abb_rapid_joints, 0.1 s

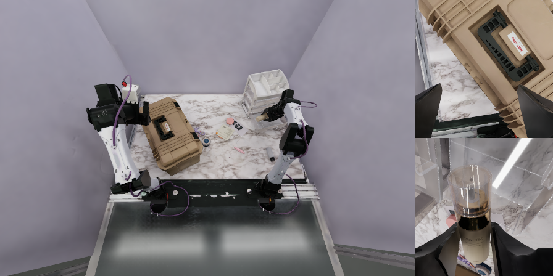R joints -15 115 99 -50 -12 54, 462 -361 119, 43 10 -90, -82 -38 -44, 34. L joints 17 80 118 -85 19 19, 269 339 372, 70 -12 -71, -17 -99 0, 86. Camera -173 42 953, 49 -2 -87, -2 -100 1
T_ROB_R: MoveAbsJ [-14.8,115.1,98.8,-49.7,-11.8,53.7], vmax, fine, tool0;
T_ROB_R: g_MoveTo 33.5;
T_ROB_L: MoveAbsJ [16.7,80.1,118.1,-85.4,19.1,18.8], vmax, fine, tool0;
T_ROB_L: g_MoveTo 86.0;

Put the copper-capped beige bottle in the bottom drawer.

T_ROB_R: MoveAbsJ [-17.2,119.8,105.8,-48.0,-14.9,52.0], vmax, fine, tool0;
T_ROB_R: g_MoveTo 22.4;
T_ROB_L: g_MoveTo 87.0;
